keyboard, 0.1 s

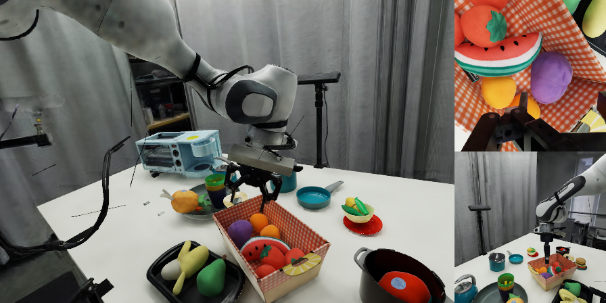R -2 329 519, -35 94 0, -90 -34 26, 76. Camera 464, -5 31 95, 99 16 0

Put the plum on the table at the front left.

-
